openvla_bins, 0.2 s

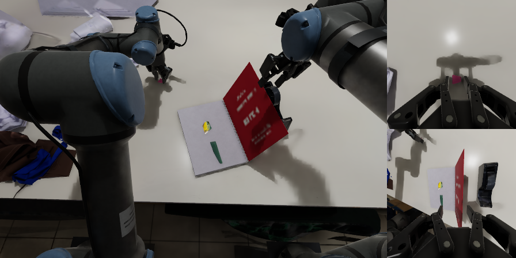R 228 -135 612, -30 51 80, 92 -7 39, 59. L -153 -232 948, 1 47 88, 87 44 -24, 38. Camera 744, 0 -47 -88

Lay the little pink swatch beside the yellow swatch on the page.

128 128 128 128 128 128 172 128 128 128 128 128 128 0
